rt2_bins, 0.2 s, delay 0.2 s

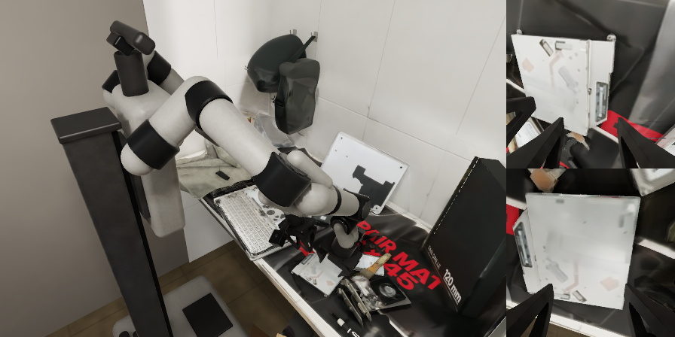R 325 -396 55, -4 20 -98, 22 -95 -20, 59. L 307 -300 62, 8 -40 -91, -20 89 -41, 44. Camera -199 -740 802, 48 67 -56, 81 -58 0

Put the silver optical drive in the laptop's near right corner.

0 128 128 128 128 128 128 85 128 128 128 128 128 128 128
